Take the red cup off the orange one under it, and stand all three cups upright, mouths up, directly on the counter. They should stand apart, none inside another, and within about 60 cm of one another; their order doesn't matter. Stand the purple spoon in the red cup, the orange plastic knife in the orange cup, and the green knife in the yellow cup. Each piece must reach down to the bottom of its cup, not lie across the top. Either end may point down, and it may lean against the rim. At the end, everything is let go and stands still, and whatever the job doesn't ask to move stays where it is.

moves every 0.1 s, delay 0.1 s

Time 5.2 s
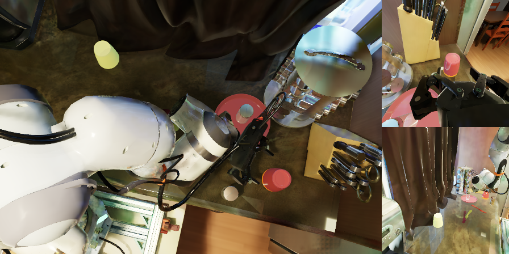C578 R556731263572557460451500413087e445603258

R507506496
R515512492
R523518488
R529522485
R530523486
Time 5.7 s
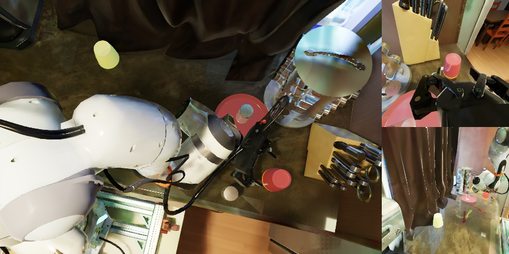C578 R559733260572557460452500413087e448605259

R529523488
R526520491
R523517493
R518513495
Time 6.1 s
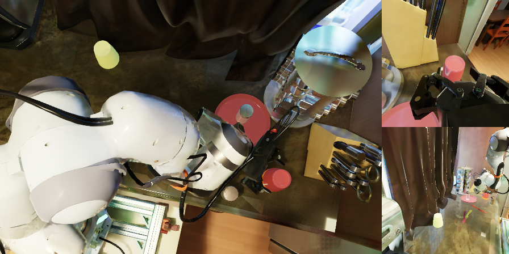C578 R566739256572557460451499413087e454610264

R514510497
R510506499
R507503500
R504501501500499500460
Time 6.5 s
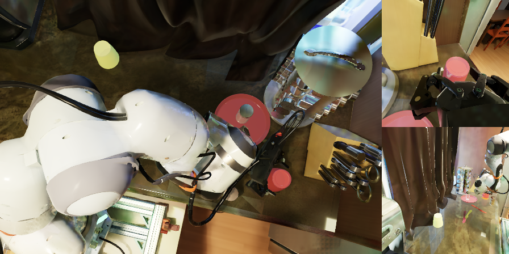C578 R570742254572557459451499413087e458614266

R502500502500499500460
R501500501501500500460
R501500501501500500460
R501500501500500500460
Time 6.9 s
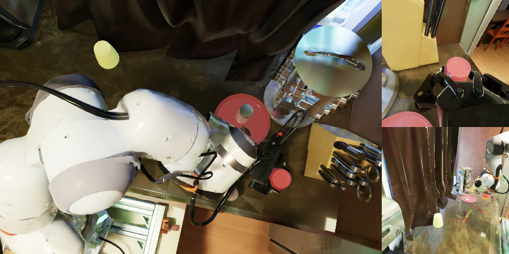C578 R571743255572557460452499412066e458614266

R500500501500500500460
R500500501500500500460
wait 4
R496488500
R492477499
R491462498
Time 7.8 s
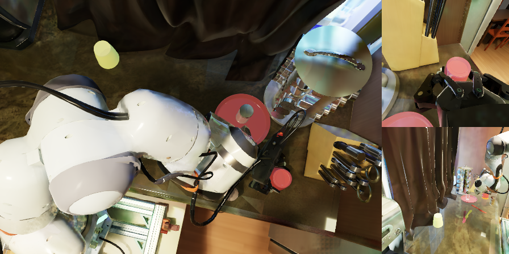C578 R571742255572557460452500412066e458613265

R489450497
R487442495
R484440494500501502490
R477444499502501507490
